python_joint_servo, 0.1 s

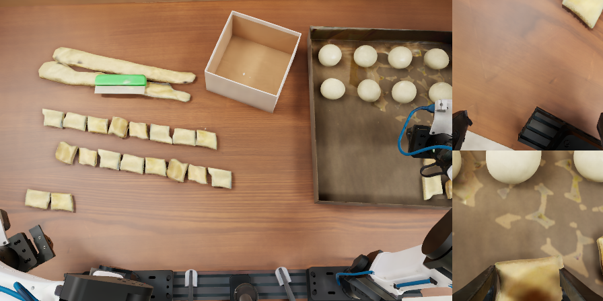R joints -37 97 47 -7 -20 -28, 336 -438 53, 59 -4 -80, -8 -100 -2, 44. L joints 77 66 49 -66 8 46, 67 433 128, 17 8 -98, 50 -87 1, 94. Camera 38 27 919, 29 0 -96, -2 -100 -1
right.servo_j([-0.652, 1.700, 0.823, -0.130, -0.343, -0.480])
right.gripper.move(0.044)
left.servo_j([1.340, 1.150, 0.857, -1.147, 0.138, 0.809])
left.gripper.move(0.094)

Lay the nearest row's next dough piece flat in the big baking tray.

right.servo_j([-0.711, 1.818, 0.938, -0.112, -0.402, -0.558])
right.gripper.move(0.042)
